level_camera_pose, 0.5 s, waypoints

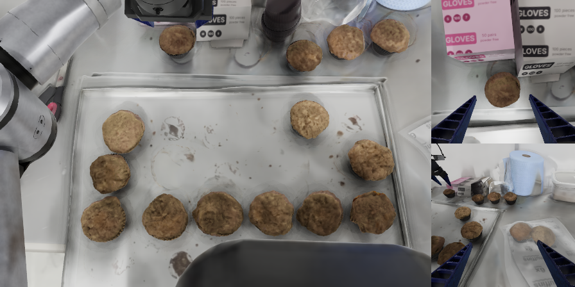R 450 532 89, -33 29 90, 94 4 33, 103. L -79 606 446, 1 94 34, 100 0 -3, 84. Camera 698, 0 95 32, 100 0 0
R613633272467529590594504533103 L480651362501594534600500497084

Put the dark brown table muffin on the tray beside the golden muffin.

L480661363501594534600500497086
